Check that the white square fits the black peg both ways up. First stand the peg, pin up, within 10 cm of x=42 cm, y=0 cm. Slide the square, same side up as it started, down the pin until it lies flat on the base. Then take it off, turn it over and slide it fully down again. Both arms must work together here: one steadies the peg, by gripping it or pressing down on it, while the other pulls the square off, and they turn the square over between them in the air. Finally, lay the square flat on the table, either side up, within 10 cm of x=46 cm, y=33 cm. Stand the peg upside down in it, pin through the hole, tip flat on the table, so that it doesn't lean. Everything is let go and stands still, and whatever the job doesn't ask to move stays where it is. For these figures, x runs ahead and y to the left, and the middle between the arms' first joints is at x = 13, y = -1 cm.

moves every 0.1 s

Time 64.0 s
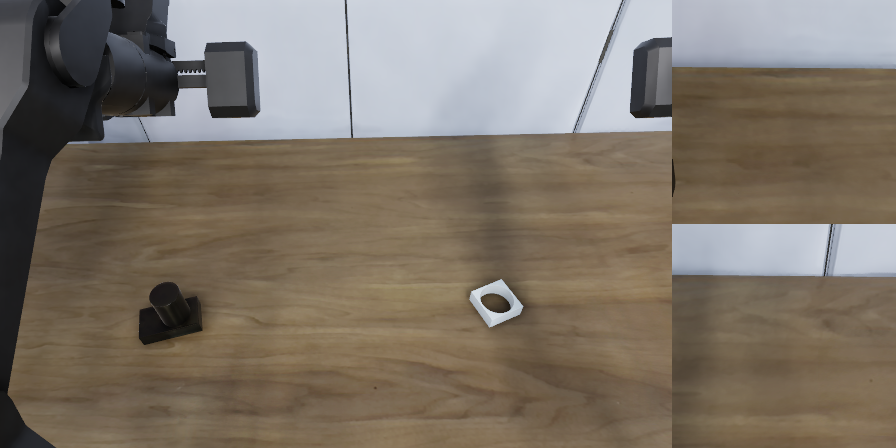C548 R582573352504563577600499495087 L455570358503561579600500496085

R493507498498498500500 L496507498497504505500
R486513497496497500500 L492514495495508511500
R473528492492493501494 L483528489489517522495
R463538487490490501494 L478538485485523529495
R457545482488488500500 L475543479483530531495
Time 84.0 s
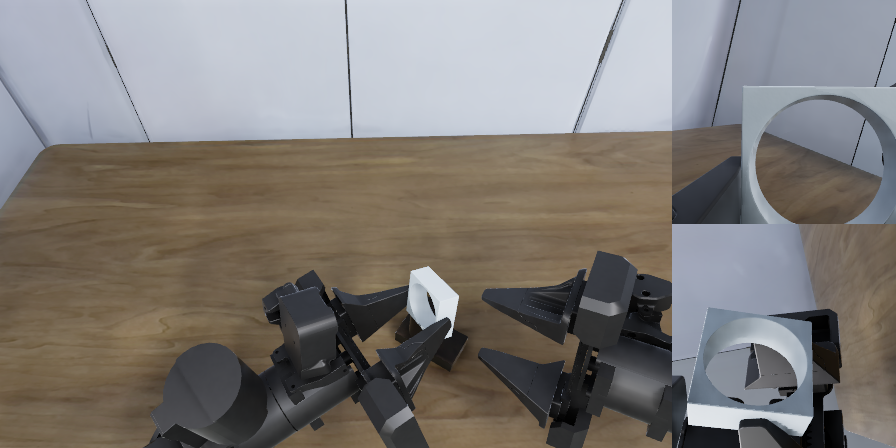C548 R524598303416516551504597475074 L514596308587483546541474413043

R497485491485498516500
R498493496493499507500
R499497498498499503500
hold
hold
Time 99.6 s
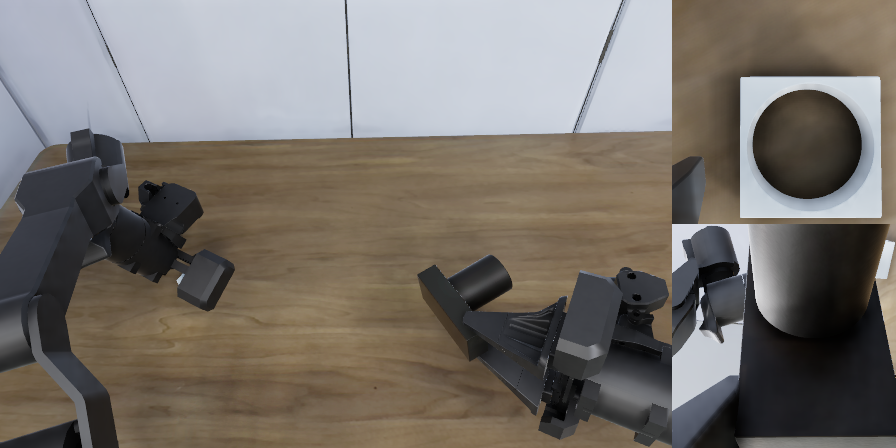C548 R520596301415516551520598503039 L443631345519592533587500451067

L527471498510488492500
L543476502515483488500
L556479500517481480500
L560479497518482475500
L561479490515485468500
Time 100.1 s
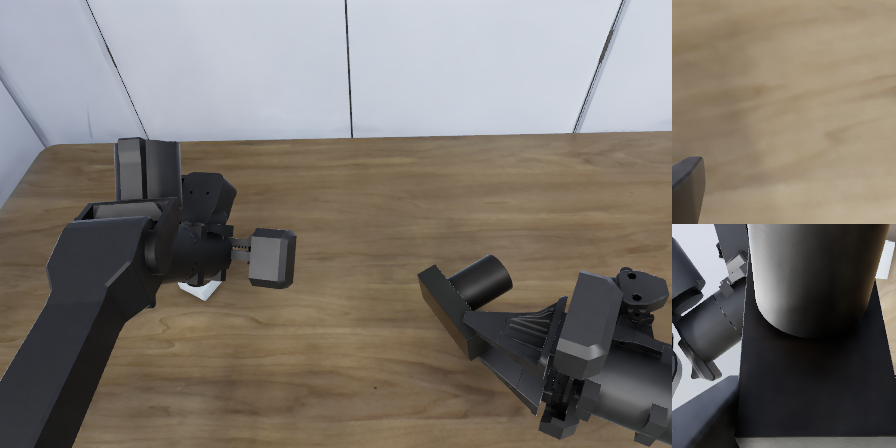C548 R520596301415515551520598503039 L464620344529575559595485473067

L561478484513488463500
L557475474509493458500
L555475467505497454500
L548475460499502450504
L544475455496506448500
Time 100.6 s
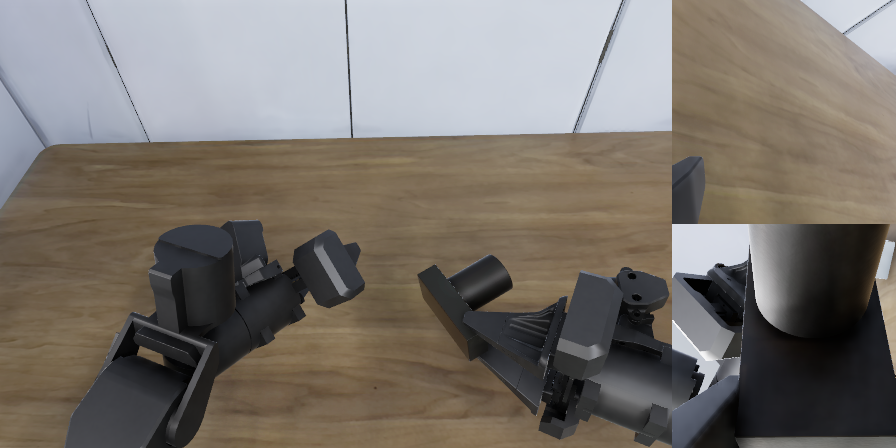C548 R520596301415515551520598503039 L495607328565527571556420479068

L534477449490512448505
L529478445487516448500
L519482453487517457500
L512486462488515466500
L505493481494508482500
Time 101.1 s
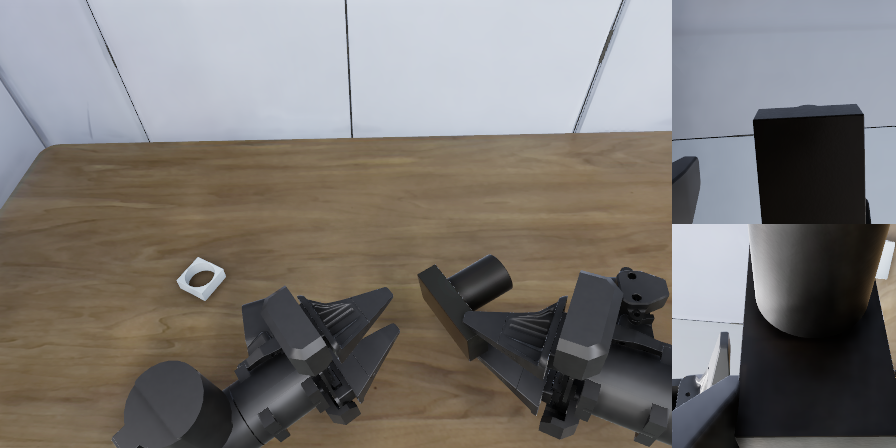C548 R520596301415515551520598503039 L506598306584483551484402493070

L502499494497503494500
hold
hold
hold
hold
L503500501
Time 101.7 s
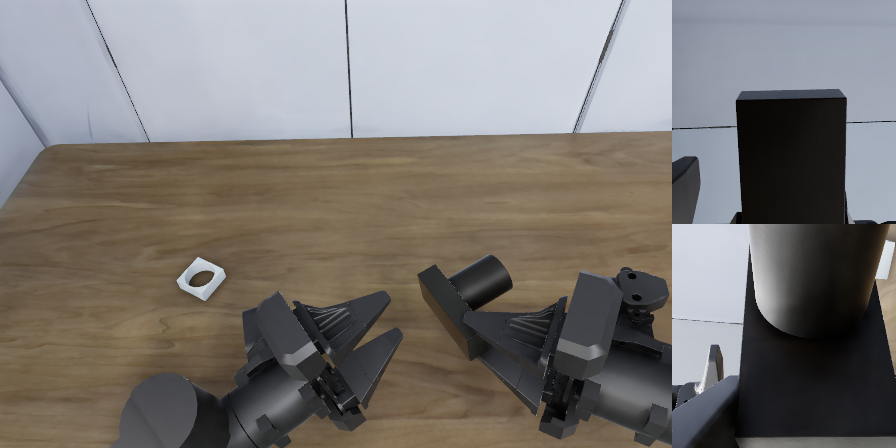C548 R520596301415515551520598503039 L506597305584480550481402494070

L506501502
L512501506499499499500
L518502510498498499500
L520500512
L519498513
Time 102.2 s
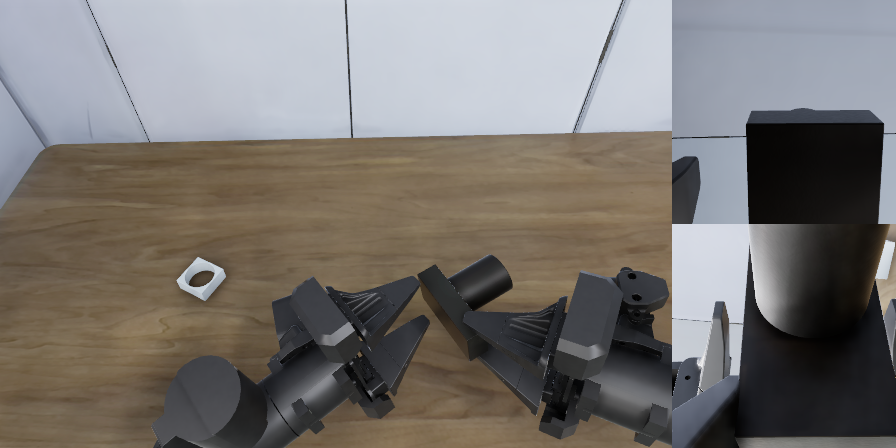C548 R520596301415515551520598503039 L514598309583481552480402496070

L514498509
L510499506
L505499504
L502500502
L501501501500500500460
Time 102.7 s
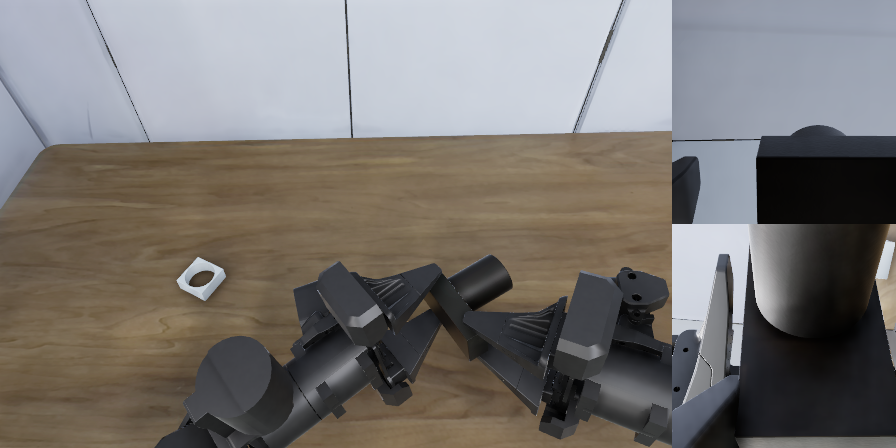C548 R520596301415515551520598503039 L518598311583481552480402496064

L500500500500500500460
L500501500499500501460
L500502501499500501460
L500501501500500500461
L500501500500500500461
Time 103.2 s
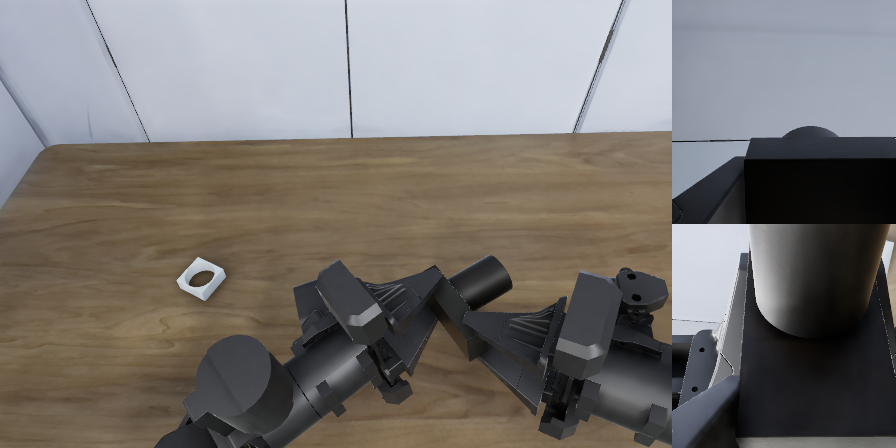C548 R520596301415516551520598503039 L518597311583481552480402496040

L500501500500500501461
hold
hold
hold
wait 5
R500499500500500500528
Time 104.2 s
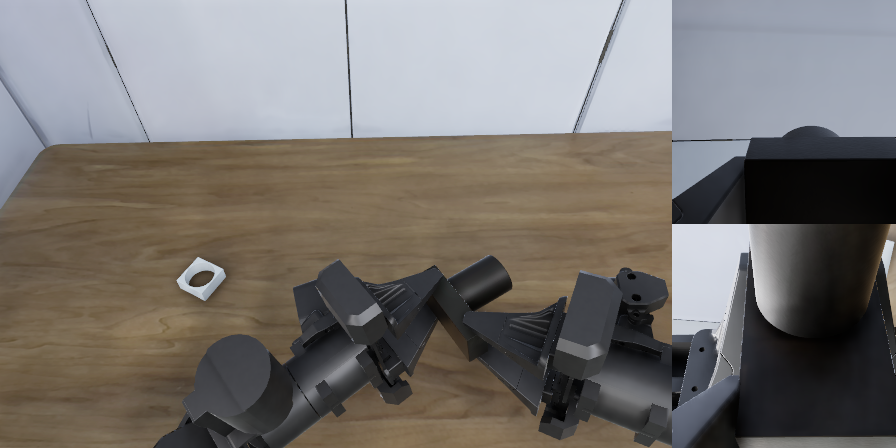C548 R520596301415516551520598503040 L518597311583481552480402496040

R500500500500500500528
R501500500500500500527
R501500500500500500506
R506501495 L499498499
R511499490 L498498499
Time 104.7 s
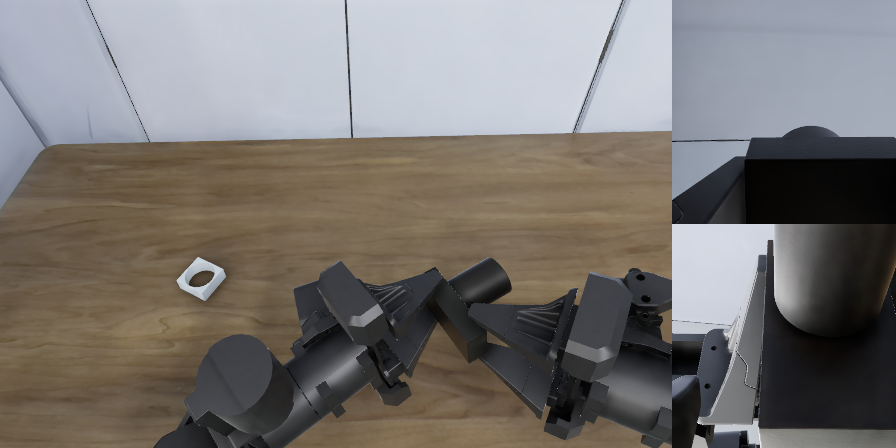C548 R522595300416515551520598503066 L518598311583482552481402496040

R518500491503501497500 L496500500500499501490
R523499493506502493500 L493502501500498503490
R522501509515505483500 L489506518501492513490
R519503525522508474500 L486507534503487523490
R521505538527509466500 L480510550503483534490
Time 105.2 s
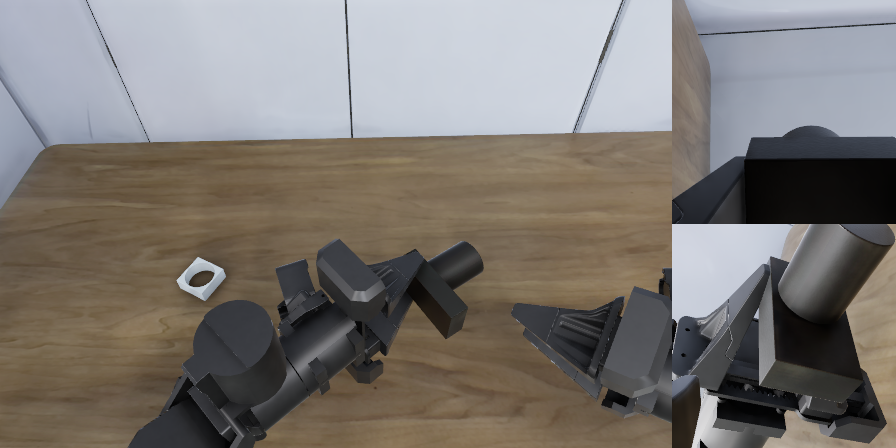C548 R533594304425522562545586524066 L513600321578500563505400493040

R522507542527508462500 L476513557501482540490
R527508544525506460500 L466514556498484543490
R529509542522504460500 L458515551495487543490
R534509540518503461500 L449514542490491540490
R533509536514501462500 L445515533487494539490
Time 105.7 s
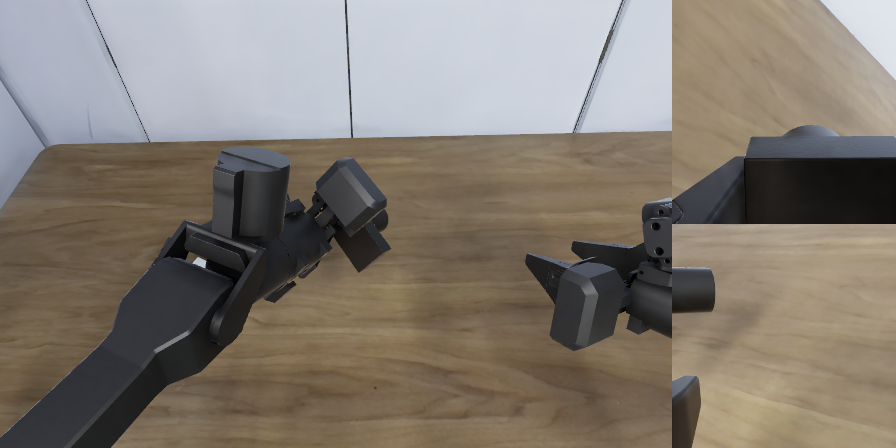C548 R548599325451540577587525542066 L492608346543552574570429508040

R526507526509500471500 L439512522484497536490
R518506517506500481500 L437511514481500534490
R509503508502500492500 L434508503477502529490
R503501502 L435506495474504526490
L437504485472506520490
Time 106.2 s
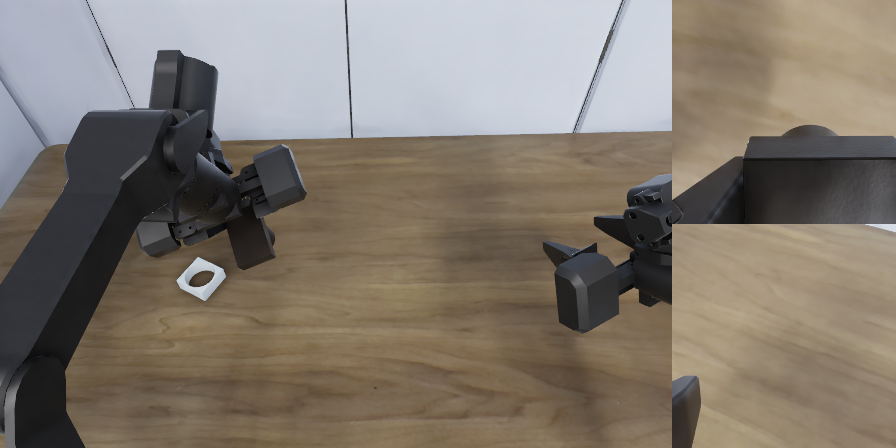C548 R554601331460546580590501544066 L460612350508589546596480522040

L442503479471508515490
L457506480475507509490
L471510485480505505490
L486511492488502502490
L495509497494501501490
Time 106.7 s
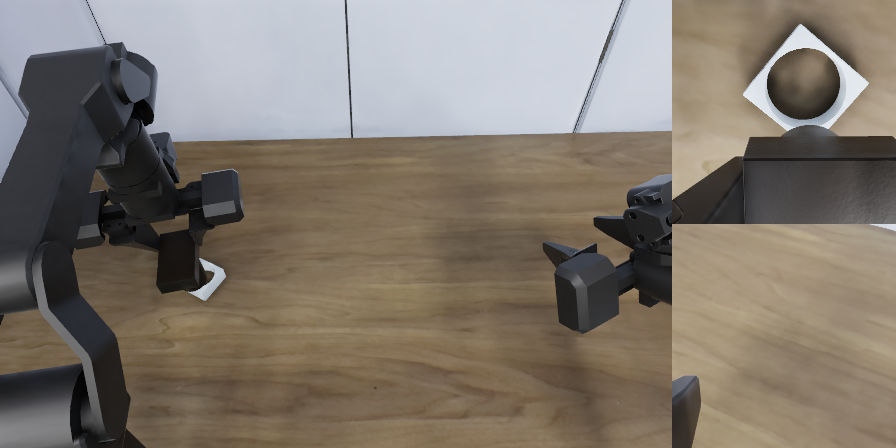C548 R554601331460546580590502544066 L443615343499599513599499517040

L501504500
hold
hold
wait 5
L499501503
L499501506
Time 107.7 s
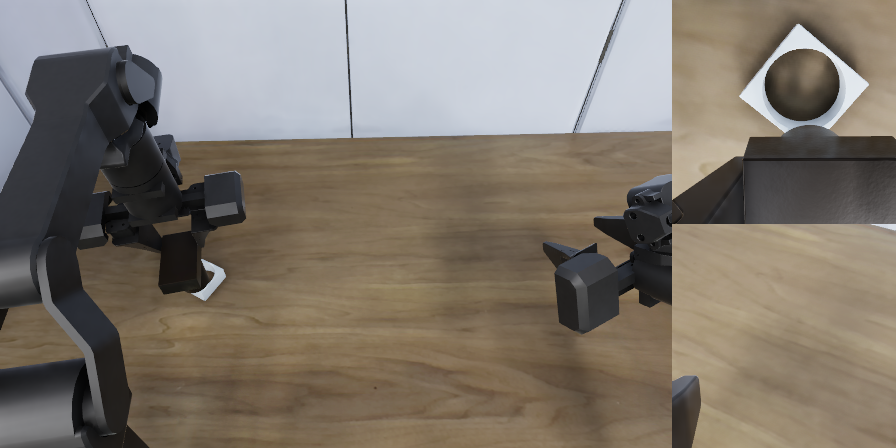C548 R554601331460546580590502544066 L444616343499599512599499516040

L497503513499500500490
L496504518
L497506517
L498509512500501500490
L499511506
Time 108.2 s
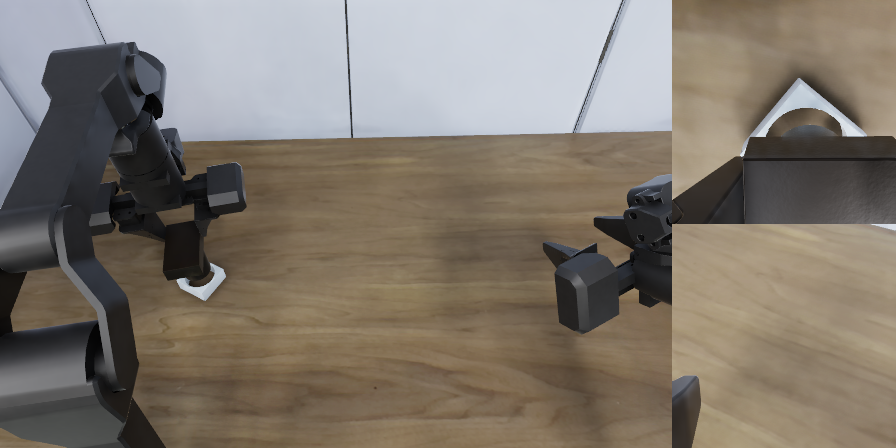C548 R554601331460546580590502544066 L442619350499599511599499516040

L499512502
L499512500
L500512500
L500512500
L500511500
